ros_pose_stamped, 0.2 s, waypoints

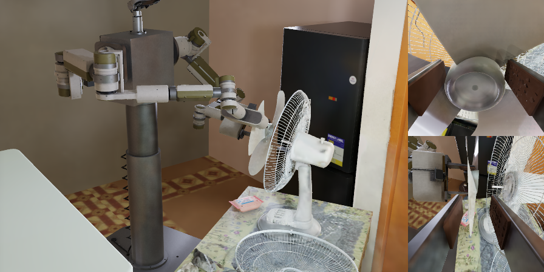R 566 -10 489, -14 87 -48, 99 10 -10, 33. L 523 147 416, 99 8 -14, -3 -74 -67, 71. Camera 1333 -1477 1042, -53 78 -34, 83 56 0
right_pose: {position: {x: 0.5659, y: -0.0102, z: 0.4894}, orientation: {x: -0.593, y: -0.621, z: -0.310, w: 0.408}}
right_gripper: {position: 0.0325}
left_pose: {position: {x: 0.5231, y: 0.1469, z: 0.4161}, orientation: {x: -0.714, y: 0.244, z: -0.602, w: 0.261}}
left_gripper: {position: 0.0714}

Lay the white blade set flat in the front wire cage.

right_pose: {position: {x: 0.5563, y: 0.0164, z: 0.4748}, orientation: {x: -0.589, y: -0.623, z: -0.308, w: 0.411}}
right_gripper: {position: 0.0329}
left_pose: {position: {x: 0.5232, y: 0.1469, z: 0.4161}, orientation: {x: -0.714, y: 0.244, z: -0.602, w: 0.261}}
left_gripper: {position: 0.0595}
